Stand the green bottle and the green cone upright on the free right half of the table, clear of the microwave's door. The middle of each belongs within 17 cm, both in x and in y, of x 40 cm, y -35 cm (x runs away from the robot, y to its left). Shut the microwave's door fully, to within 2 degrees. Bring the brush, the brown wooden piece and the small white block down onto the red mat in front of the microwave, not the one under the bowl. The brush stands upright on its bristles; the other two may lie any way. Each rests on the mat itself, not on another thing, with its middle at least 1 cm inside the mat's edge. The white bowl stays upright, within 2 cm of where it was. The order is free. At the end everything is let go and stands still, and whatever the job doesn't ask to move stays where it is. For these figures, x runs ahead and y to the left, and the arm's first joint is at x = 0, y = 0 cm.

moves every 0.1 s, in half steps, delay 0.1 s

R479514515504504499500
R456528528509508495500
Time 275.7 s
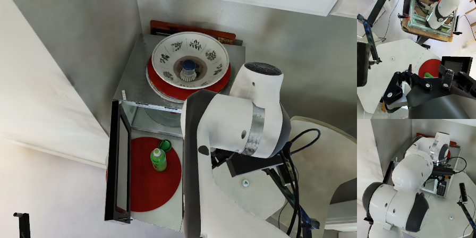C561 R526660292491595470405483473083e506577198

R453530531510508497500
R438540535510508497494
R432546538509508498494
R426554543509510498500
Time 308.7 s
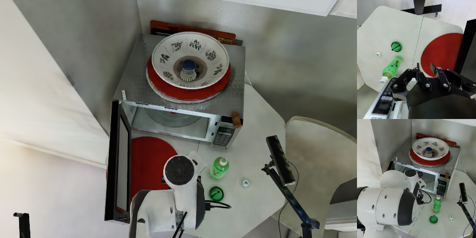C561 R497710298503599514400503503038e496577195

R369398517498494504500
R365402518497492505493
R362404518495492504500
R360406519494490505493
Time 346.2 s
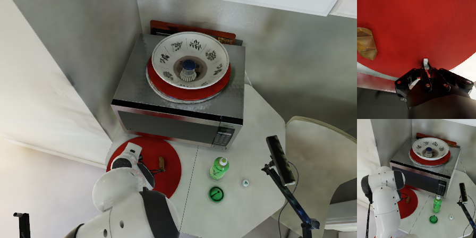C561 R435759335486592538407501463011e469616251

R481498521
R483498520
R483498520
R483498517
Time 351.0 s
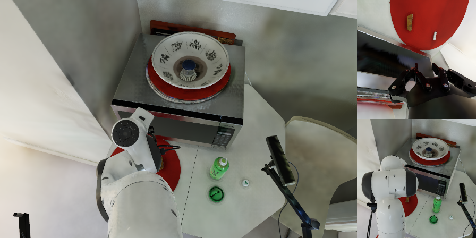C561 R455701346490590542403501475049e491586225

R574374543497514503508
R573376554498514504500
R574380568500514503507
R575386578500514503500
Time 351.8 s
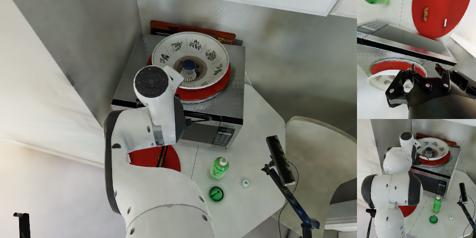C561 R480664359496591542401501489067e497582216

R568436623500512503507
R557454619500512503500
R550464614500510503500
R534480594500508503500
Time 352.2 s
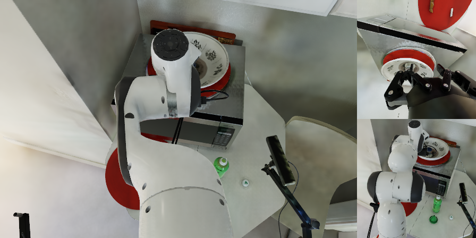C561 R492652370499591542400501495074e499584223

R534484594500508503505
R537488599500508503505
R544486606500510503500
R534494594500508503500
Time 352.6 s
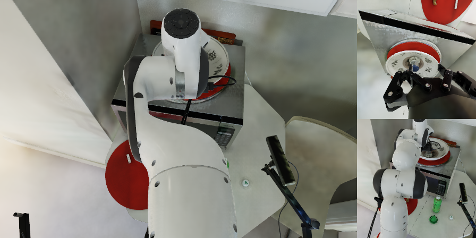C561 R498648379500591542400501498079e499589232

R528512594500508503500
R520526590501506502500
R516534585
R514534579
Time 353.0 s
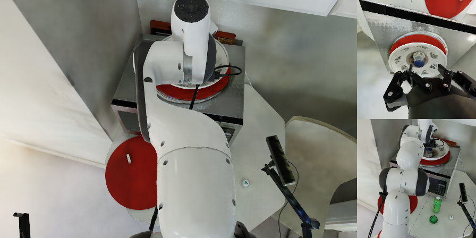C561 R503648388501591542400501501079e500595241

R509530568
R505528556
R500528547
R496528539
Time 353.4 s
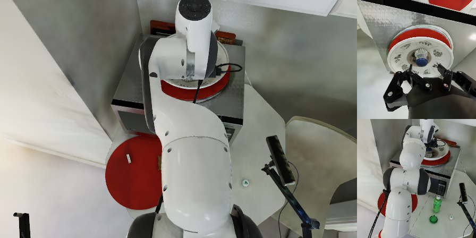C561 R506651394502591542400501502079e501601247

R497528537
R495528535
R497528534
R496526532
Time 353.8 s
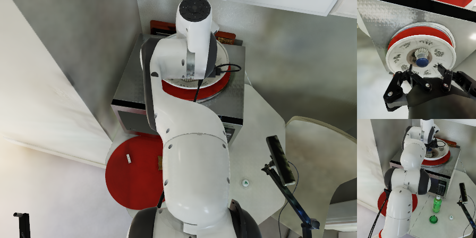C561 R506654397502591542400501502079e501604249

R495520528
R495516525
R494512524
R495512522
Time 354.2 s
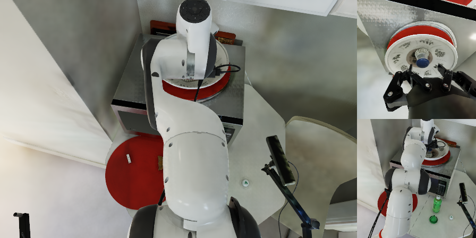C561 R506655397502591542400501502079e501605250

R495512522
R495512519
R496508517
R493502511
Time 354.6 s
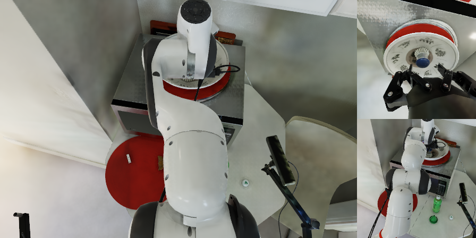C561 R506656399501591542400500502079e501606252

R494498505
R497496500
R502496496
R503498495
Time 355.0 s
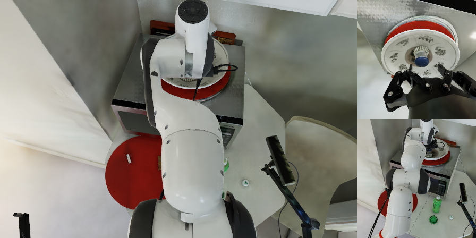C561 R505656401501590543400500502079e501608253

R502500493
R501502494
R501500494
R501500494
R499500496
R499500496
R499500496
R499500496
R499500496
R499500496
R499500496
R499500496
hold
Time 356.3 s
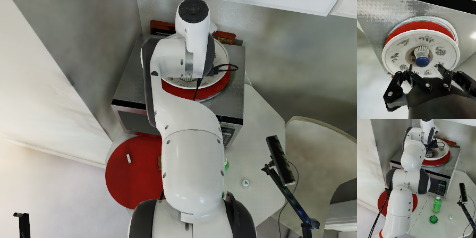C561 R505656401502591542400501502079e501608253

hold
hold
hold
hold
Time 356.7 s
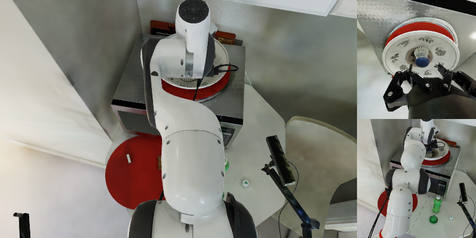C561 R505656400501591542400500503079e501608253

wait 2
R502518512
R505530519
R508540525
R508544532
R508534532
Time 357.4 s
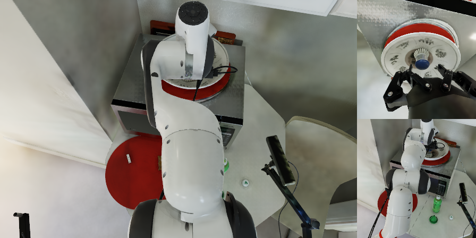C561 R505660400501591541400500503079e501608253

R509526536
R509520536
R508516538506500501500
R509516539506500501500
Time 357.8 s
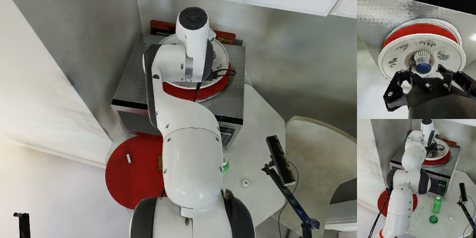C561 R506664401501592540400500503079e501610255

R509516539506500501500
R509518539506500501500
R508514535506500501500
R506510532506500501500
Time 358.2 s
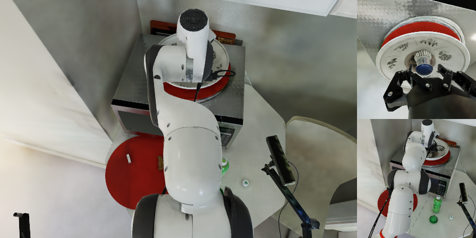C561 R506666402501592540400500503079e501612256

R506504529506500501500
R504500527507500499500
R504500527507500499500
R506500526506500501460
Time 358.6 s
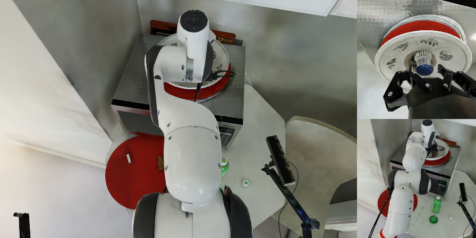C561 R506667403501592540400500503079e501613257

R505500525506500501460
R504498520504500499460
R501496514503500500460
R499496506503498500460
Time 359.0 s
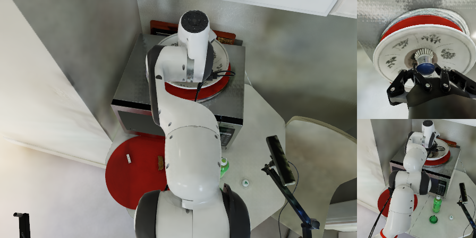C561 R507668406501591542400500504059e501616258

R500496500500500500460
R500496497500500500460
R499496496
R499498496
R499498496
R499498496
R499498496
R499498496
R499498496
R499498496
R499498496
R499498496
R499498496
R499500496
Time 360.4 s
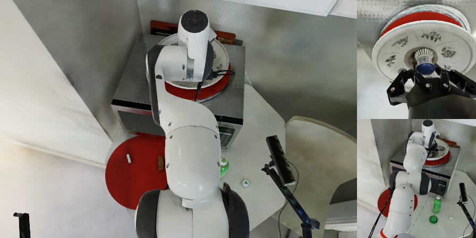C561 R507667407501590543400500504059e501617259

R501502494
R501502494
R501504494
R501502494
R499502496
hold
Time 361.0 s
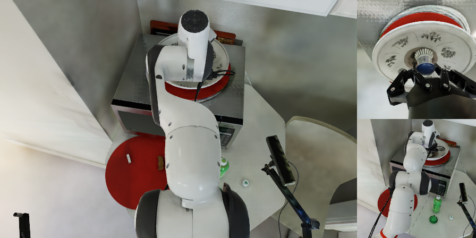C561 R507667406501591542400500504059e501616259

hold
hold
hold
hold
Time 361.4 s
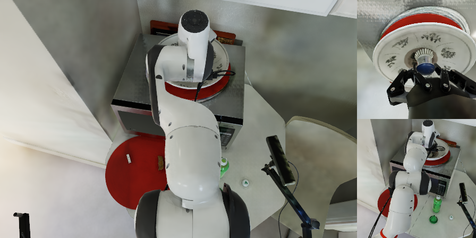C561 R507667406501591542400500504059e501616258

hold
R497464497
R498428491
R489390468
R482366447
R474386428500498500490
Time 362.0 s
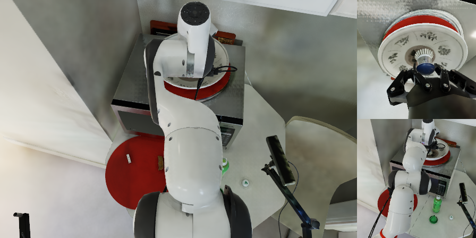C561 R506658404501590543400500503059e501612256

R471420412499496498490
R471454402496496498490
R479482418496496498490
R482496419
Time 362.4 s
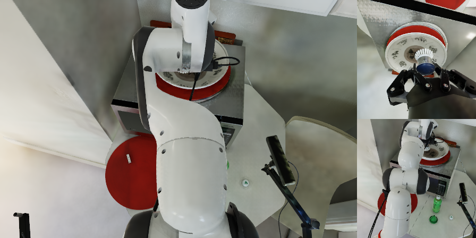C561 R500643392499591542400499501059e500600245

R479504418500494497490
R476508411502494496490
R480504426503494497490
R479506421505494496490
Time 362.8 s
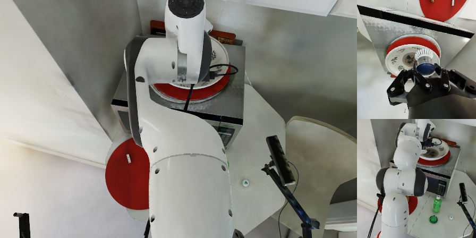C561 R496644382498591540400498499059e499592235

R479510418505494496490
R474516412506494495490
R480512428505494493490
R481514427505494493490
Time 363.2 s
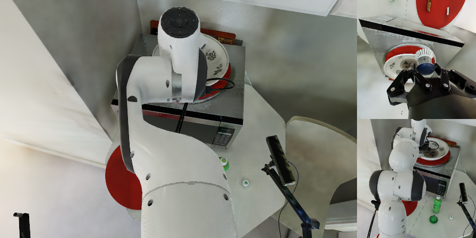C561 R491646369496592540400498496059e498584223

R480516426506496495490
R478520423506496495490
R482514437506498495490
R479516437507498496490
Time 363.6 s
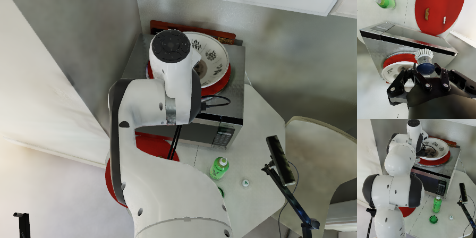C561 R487650358496592539400498493059e499581214

R479516437507498496490
R474520431507498496490
R481514446507498496490
R478516445507498496490
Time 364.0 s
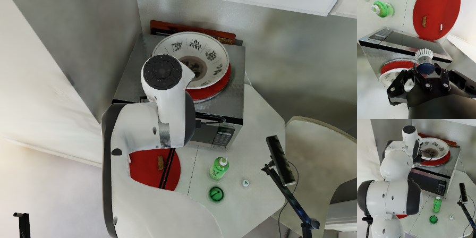C561 R482655346495592539400498491059e499578203

R477520444507498496490
R473524439507498496490
R477518454507498496490
R476520455509498498490
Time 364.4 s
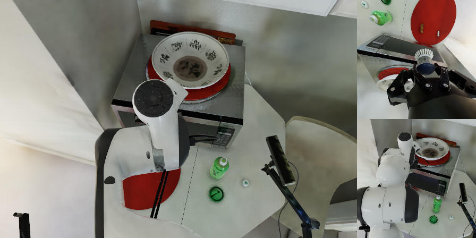C561 R478661335494592538401499489059e499577196

R473524455509498498490
R469532450509496498490
R475522464509496498490
R473528468509496498490
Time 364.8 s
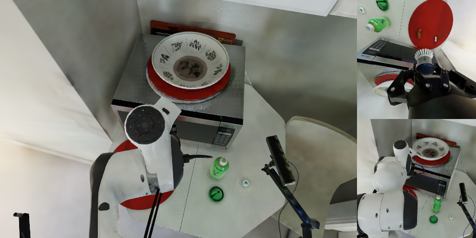C561 R474667327493592538401499487059e500577190

R471534472509496498490
R466544471509496498490
R469534481509496498490
R468540490507496499490
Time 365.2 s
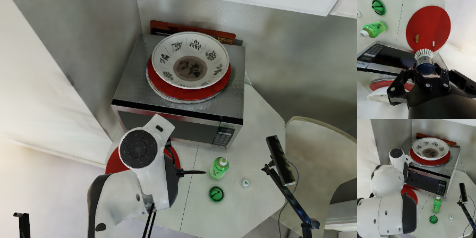C561 R470676320493592538401499484059e499577187

R467544498507494499490
R466556502507494499490
R469546513507494499490
R469556525507494499490
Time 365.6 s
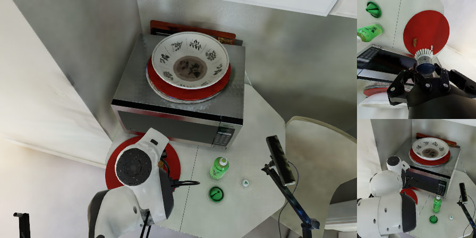C561 R466685314492592538402499481059e499577188

R467562538508494501490
R464572545507494502490
R467560545506496501490
R471564555506496501490
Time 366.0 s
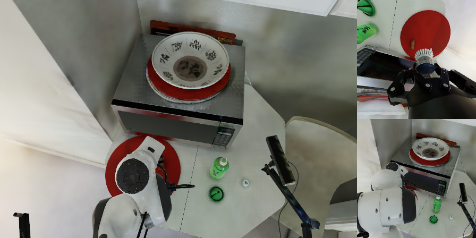C561 R463695314491592539402500478059e497577195

R471564565506496501490
R473572574507496502490
R476558574505498503490
R477564579505498503490
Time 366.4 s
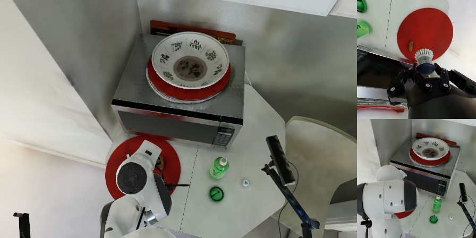C561 R460706316491592539403500475059e495579206

R477568582
R475576586506496501490
R476566577
R471572578504496502490
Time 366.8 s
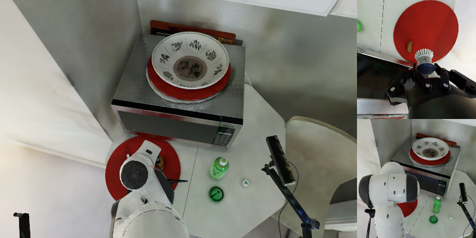C561 R458718321490592539403500474059e493584220

R471576578504496502490
R471584581507496502490
R475572573506496501490
R476574569506494501490
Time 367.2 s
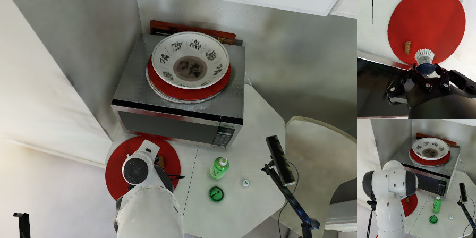C561 R456729325488592538404499473059e489590231

R478568565506494501490
R481564565507494499490
R484558560507494499490
R485550557507494499490
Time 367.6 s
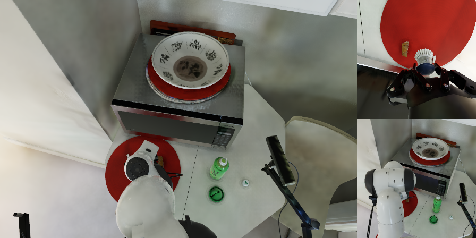C561 R454737328488592538404499471059e486595238

R485540551507496499490
R489532546507496499490
R490528542507496499490
R491526539506498501490
